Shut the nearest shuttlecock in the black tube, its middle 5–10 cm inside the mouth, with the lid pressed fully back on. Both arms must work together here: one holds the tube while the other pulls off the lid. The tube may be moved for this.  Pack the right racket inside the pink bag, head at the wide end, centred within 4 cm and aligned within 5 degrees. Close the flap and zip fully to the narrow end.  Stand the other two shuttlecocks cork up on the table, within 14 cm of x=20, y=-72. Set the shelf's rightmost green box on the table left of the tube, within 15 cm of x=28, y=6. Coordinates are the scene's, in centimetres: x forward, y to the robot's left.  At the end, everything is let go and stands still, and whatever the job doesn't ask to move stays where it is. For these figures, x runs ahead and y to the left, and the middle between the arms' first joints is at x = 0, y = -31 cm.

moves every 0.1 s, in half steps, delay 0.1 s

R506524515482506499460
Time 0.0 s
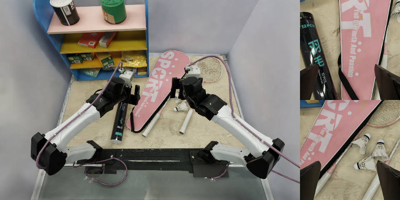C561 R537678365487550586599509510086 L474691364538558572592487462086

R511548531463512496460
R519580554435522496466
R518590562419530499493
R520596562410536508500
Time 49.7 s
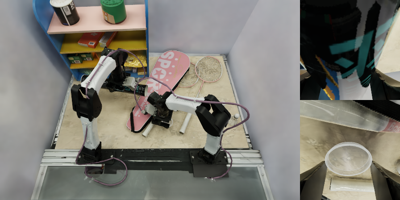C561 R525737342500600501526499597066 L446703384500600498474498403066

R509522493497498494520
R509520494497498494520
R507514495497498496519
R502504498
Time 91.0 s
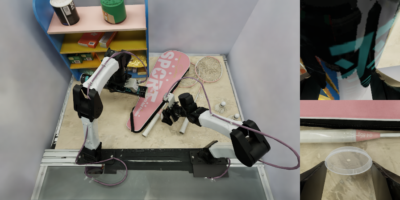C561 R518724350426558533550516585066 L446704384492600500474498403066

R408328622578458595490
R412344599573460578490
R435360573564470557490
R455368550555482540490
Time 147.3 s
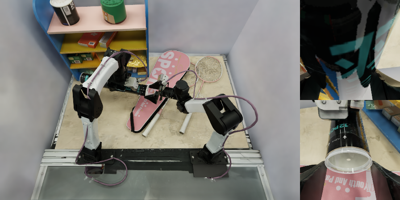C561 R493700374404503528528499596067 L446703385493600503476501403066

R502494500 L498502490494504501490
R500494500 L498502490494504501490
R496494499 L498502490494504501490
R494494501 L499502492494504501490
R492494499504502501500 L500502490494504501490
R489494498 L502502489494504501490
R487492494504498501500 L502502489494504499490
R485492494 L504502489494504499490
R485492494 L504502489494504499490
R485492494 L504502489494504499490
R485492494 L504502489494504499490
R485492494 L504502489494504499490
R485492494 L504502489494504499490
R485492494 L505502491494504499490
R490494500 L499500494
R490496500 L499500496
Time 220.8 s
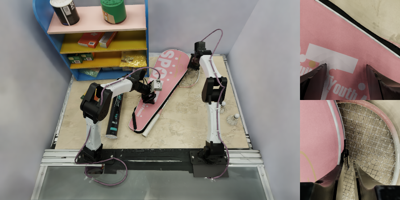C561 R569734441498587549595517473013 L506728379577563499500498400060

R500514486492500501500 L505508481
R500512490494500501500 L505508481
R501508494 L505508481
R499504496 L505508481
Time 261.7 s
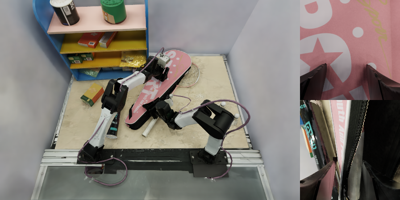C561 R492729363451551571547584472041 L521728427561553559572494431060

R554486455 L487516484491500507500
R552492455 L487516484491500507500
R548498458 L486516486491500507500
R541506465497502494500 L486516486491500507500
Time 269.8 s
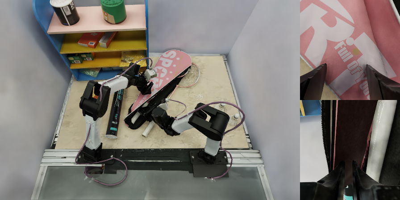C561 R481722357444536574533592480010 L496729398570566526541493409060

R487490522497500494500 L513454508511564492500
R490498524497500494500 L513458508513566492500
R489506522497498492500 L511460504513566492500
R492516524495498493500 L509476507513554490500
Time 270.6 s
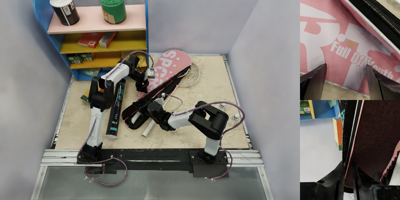C561 R475715363444533576530593481010 L495729399575566493496494400060

R545528438481496471523 L509512505505500495500
R533530442473496460518 L511510502505496495500
R527536451466496453500 L512510498506494499500
R520546462461498445500 L514508496504494501500
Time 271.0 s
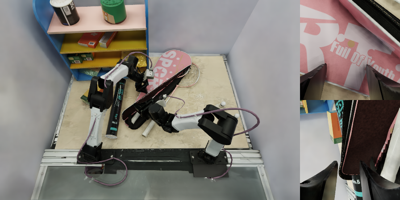C561 R478714355445544571540588476033 L495730399577563493494497400060

R519548467458498442500 L513508494500492502500
R524552458458496438500 L515508490498492502500
R529558453455496436500 L516508487499492504500
R535568450455496434500 L513514490499492504500
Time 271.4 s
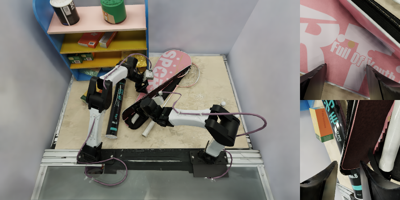C561 R476711353453560565553578466033 L495729399578562496496498400060

R538580447453496431500 L511520492499494504500
R543578451461496443500 L511520492499496504500
R543570453461496447500 L511520492499498506500
R543560451462496449500 L511518492497500507500
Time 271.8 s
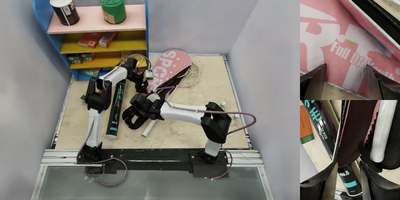C561 R475714350467577555568560457033 L495729399579562498499498400060

R534550456464496453500 L511518492497500507500
R529546455465496455500 L511518492497500507500
R537548450462496451500 L511518492499500506500
R539546453462496453500 L511518492499500506500
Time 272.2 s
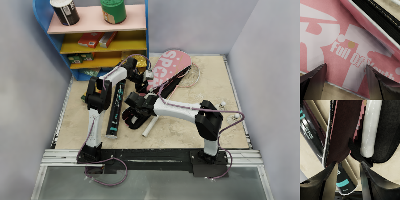C561 R475716347480587545577542452033 L495729399579561498499498400060

R540544459470496462500 L511518492499500506500
R544542461475498470500 L511518492497500507500
R545538466480498475500 L511518492497500507500
R534532472483498480500 L511518492499500506500
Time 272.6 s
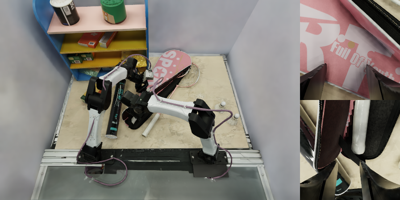C561 R476718345487591538581532450033 L495729399579561498499498400060

R526528476485498484500 L511518492497500507500
R523528478488500486500 L511518492499500506500
R522526482490500487500 L511518492499500506500
R516518487493500491500 L511518492497500507500
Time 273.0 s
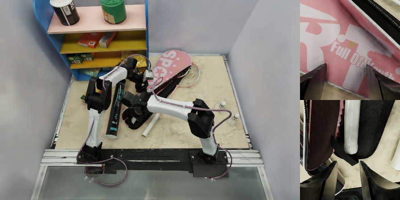C561 R478720343491593535582527450033 L495729399579561498499498400060

R511508492495500495500 L511518492497500507500
R505502495 L511518492497500507500
L511518492499500506500
L511518492499500506500
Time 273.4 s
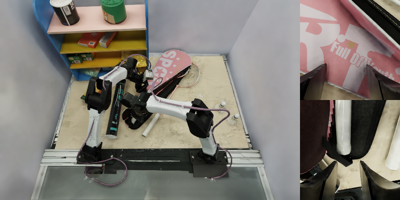C561 R479721342494595532583523449033 L495729399579561498499498400060

L511518492497500507500
L511518492497500507500
R493512507500502500500 L511518492499500506500
R490526514500504500500 L511518492499500506500
R486538516500506500500 L511518492497500507500
R485544521502508502500 L511518492497500507500
R483526521503508504500 L511520492497500507500
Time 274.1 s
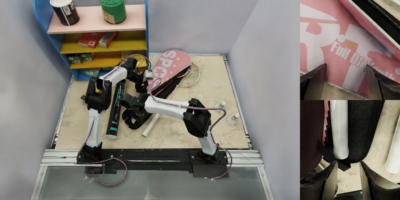C561 R479726342497595531583520448033 L495729399579561498499498400060

R487512520505506505500 L511518492499500506500
R491512520505504505500 L511518492499500506500
R492514524505504505500 L511518492497500507500
R492522524505504505500 L511518492497500507500
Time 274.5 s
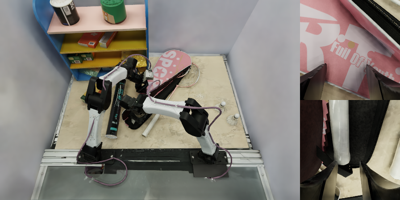C561 R477728343496595531582521446033 L495729399579561498499498400060

R498530525 L511518492497500507500
R499534522 L511518492497500507500
R505536521 L511518492499500506500
R507534519 L511518492499500506500
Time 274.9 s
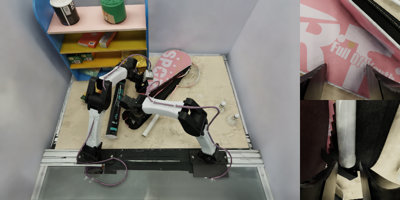C561 R476730344495595532581523446033 L495729399579561498499498400060

R509534519 L511518492499500506500
R509534517 L511518492497500507500
R511536517 L511518492497500507500
R512534514 L511518492497500507500
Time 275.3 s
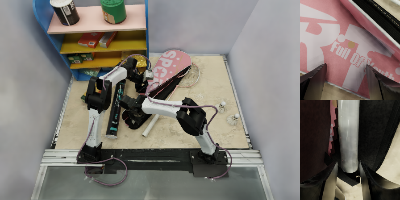C561 R475732345494594532581524446033 L495729399579561498499498400060

R514530512 L511518492499500506500
R518530509499500494500 L511520492499500506500
R520528509499500492500 L511520492497500507500
R519528507499500492500 L511520492497500507500
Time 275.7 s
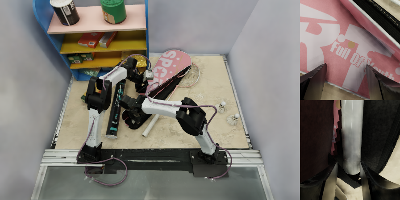C561 R474733346492594533580526446033 L495729399579561498499498400060

R519528507499500492500 L511520492499500506500
R521528507499500492500 L511520492499500506500
R521526503499500492500 L511520492497500507500
R521526503499500492500 L511518492499500506500
R521524503499500492500 L511518492499500506500
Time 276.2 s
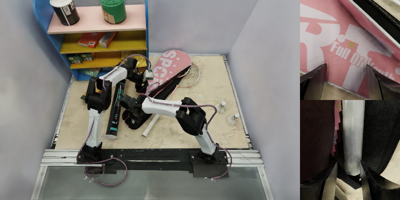C561 R474733347492594533580526446034 L495729399579561498499498400060

R521524503499500492500 L511518492497500507500
R521524503499500492500 L511518492497500507500
R521526503498500490500 L511518492497500507500
R521524503498500490500 L511518492499500506500
R521524503498500490500 L511518492499500506500
R521524503498500490500 L511518492499500506500
R521524503498500490500 L511520492497500507500
R520518501498498488500 L511518492497500507500
R520510499496496485500 L511518492499500506500
R520502497495494483500 L511518492499500506500
R518494497493492481500 L511518492497500507500
R517488493493492481500 L511518492497500507500
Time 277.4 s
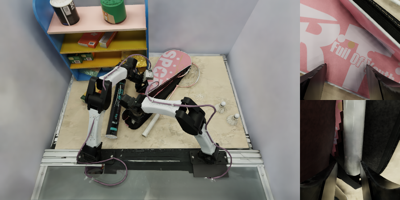C561 R474733347493595532581523446034 L495729399579561498499498400060

R517482491491492481500 L511518492499500506500
R519484491494492485500 L511518492499500506500
R519484491494494487500 L511520492499500506500
R520490489496494490500 L511520492497500507500
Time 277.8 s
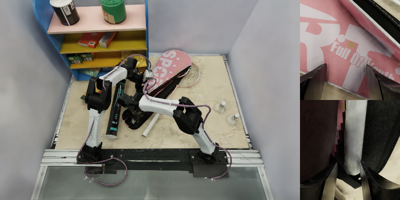C561 R474733347497596529583519448034 L495729399579561498499498400060

R522492486497496492500 L511520492497500507500
R518492489497496494500 L511518492499500506500
R518494489497496494500 L511518492499500506500
R518498489497496494500 L511520492497500507500
R518502489497496494500 L511520492499500506500
R520508487497496494500 L511520492499500506500
R520512487497496492500 L511520492499500506500
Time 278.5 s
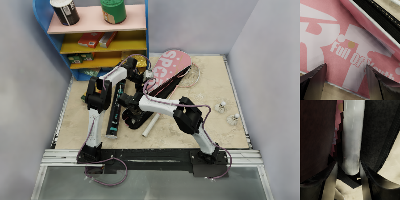C561 R475733347498596529583518448034 L495729399579561498499498400060

R522516486497496492500 L511520492497500507500
R524520486497496492500 L511520492497500507500
R524524486497496492500 L511518492497500507500
R524528484496496490500 L511518492499500506500
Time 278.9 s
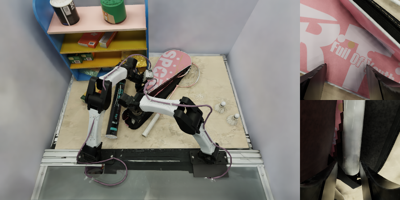C561 R475733347496595530583520448034 L495729399579561498499498400060

R524528486494496489500 L511518492499500506500
R524528486494496489500 L511518492497500507500
R524528484494496489500 L511518492497500507500
R524528484494496489500 L511518492499500506500
R524528484494496489500 L511518492499500506500
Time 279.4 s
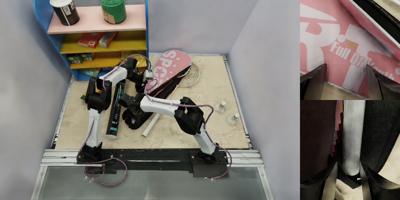C561 R475733347495595530583521448034 L495729399579561498499498400060

R524528486494496487500 L511518492499500506500
R524528484494496487500 L511518492497500507500
R524526486494496487500 L511518492497500507500
R524526486494496487500 L511518492499500506500
R524528484494496487500 L511518492499500506500
R524528486494496487500 L511518492499500506500
R524528486494496487500 L511518492499500506500
R524528486494496487500 L511518492499500506500
R524528486494496487500 L511518492497500507500
R524526486494496487500 L511518492497500507500
R522514488496498486500 L511518492499500506500
R519502491498500486500 L511518492499500506500
R517490493497502484500 L511518492499500506500
R515478496499502484500 L511518492497500507500
R521474505500504486500 L511518492499500506500
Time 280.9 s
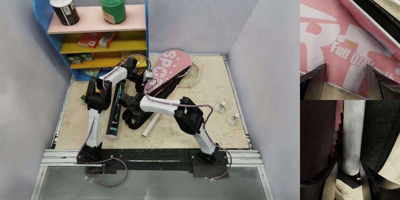C561 R475733347497595530583519448034 L495729399579561498499498400060

R527472516502504488500 L511518492499500506500
R532474525505504491500 L511520492499500506500
R531476530505502493500 L511518492497500507500
R525476532506502497500 L511520492497500507500
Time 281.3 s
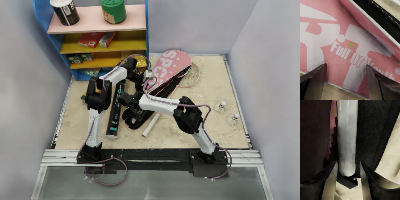C561 R477732348502596528583514446034 L495729399579561498499498400060

R516476522506500497500 L511518492499500506500
R513478516506498499500 L511518492499500506500
R512478514506496499500 L511520492497500507500
R515478518506496499500 L511518492499500506500
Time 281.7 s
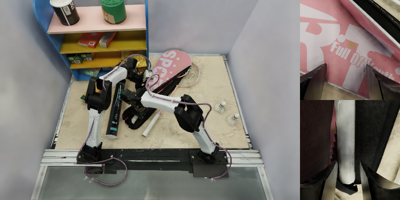C561 R480732351503596527583513445034 L495729398579561498499498400060

R513478518508496501500 L511518492499500506500
R511474520508498501500 L511518492499500506500
R508474515508498501500 L511520492497500507500
R506472513506498501500 L511518492497500507500
